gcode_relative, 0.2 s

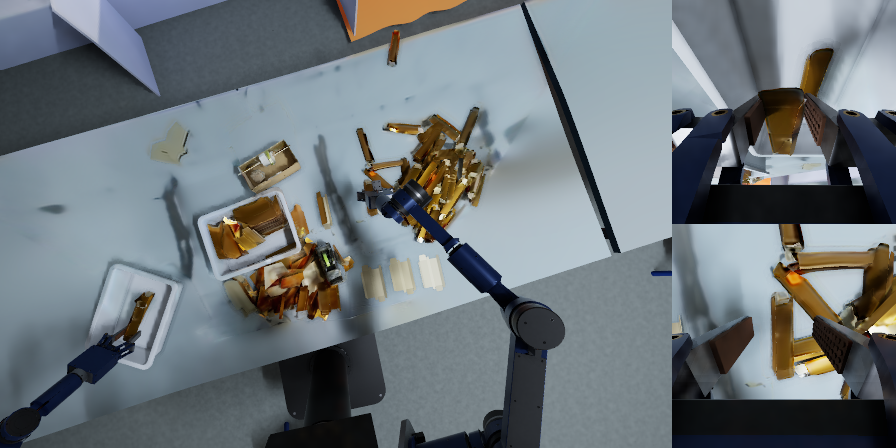R 676 -311 70, 34 -3 -94, -8 -100 0, 60. L 366 584 113, 32 -19 -93, 51 86 0, 37. Camera 515 -140 1133, 7 -2 -100, -20 -98 0

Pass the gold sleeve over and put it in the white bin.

T1 G91 G1 X1.2 Y1.2 Z-5.4 A0.1 B-0.2 C0.4 S52.1
T2 G91 G1 X-0.3 Y0.0 Z-11.0 A0.2 B0.9 C0.2 S0.0
